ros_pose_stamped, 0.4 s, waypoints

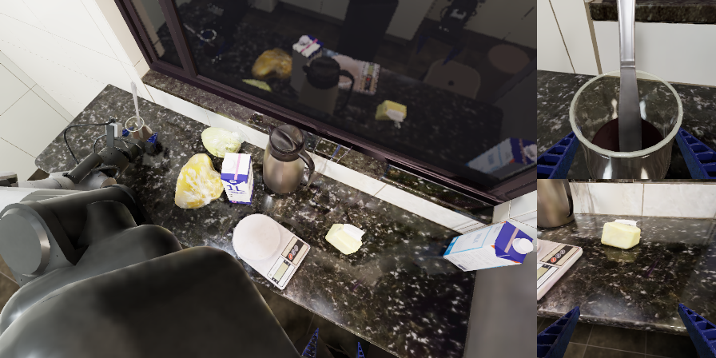R 234 -203 88, 75 56 -34, 60 -80 0, 103. L 109 689 55, 73 60 -31, 63 -77 -1, 94. Camera 156 -17 837, 24 33 -91, 81 -59 0
right_pose: {position: {x: 0.2335, y: -0.2034, z: 0.0878}, orientation: {x: -0.776, y: -0.259, z: -0.547, w: 0.180}}
right_gripper: {position: 0.1025}
left_pose: {position: {x: 0.1094, y: 0.6895, z: 0.0549}, orientation: {x: -0.763, y: -0.270, z: -0.551, w: 0.201}}
left_gripper: {position: 0.0940}

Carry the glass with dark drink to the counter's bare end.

right_pose: {position: {x: 0.2335, y: -0.2035, z: 0.0878}, orientation: {x: -0.776, y: -0.259, z: -0.546, w: 0.180}}
right_gripper: {position: 0.1034}
left_pose: {position: {x: 0.0850, y: 0.6692, z: 0.0651}, orientation: {x: -0.764, y: -0.273, z: -0.551, w: 0.198}}
left_gripper: {position: 0.1034}
